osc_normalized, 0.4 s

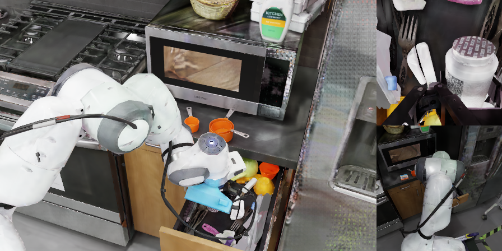R 598 -237 -62, 29 2 -96, -4 100 1, 52. Camera -221 -540 981, 68 34 -65, 45 -89 0

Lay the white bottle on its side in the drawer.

[0.027, 0.001, -0.200, 0.005, 0.001, 0.005, 0.70]
